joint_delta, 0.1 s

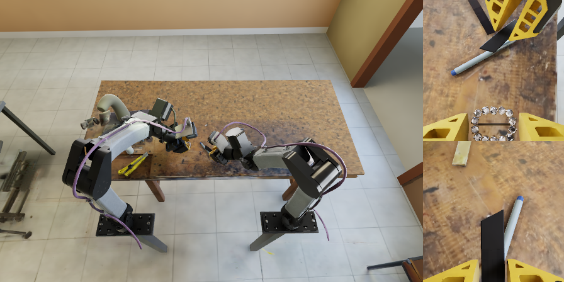R joints 39 95 37 17 -15 -12, 283 -26 59, 40 66 -64, 85 -53 -1, 15. L joints -25 94 63 -38 32 51, 288 81 119, 6 -61 -79, -99 -13 2, 31. Camera -182 -5 947, 50 -1 -86, -2 -100 1

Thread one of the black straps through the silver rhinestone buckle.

R548463403709569575495 L513603635275594801495
